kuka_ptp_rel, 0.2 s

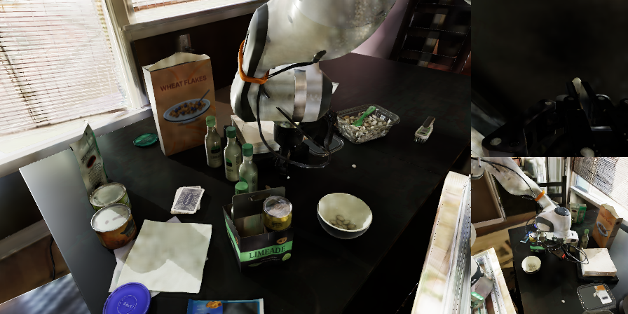R joints 60 51 -54 -134 79 141 -72, 467 -37 49, 3 0 -100, -28 96 -1, 12. Camera 198 498 541, 51 -63 -59, -79 -61 -4

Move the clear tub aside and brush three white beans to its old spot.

PTP_REL {A1 -0.46, A2 0.97, A3 0.53, A4 0.68, A5 0.68, A6 -0.17, A7 -0.05}
GRIP(0.0)
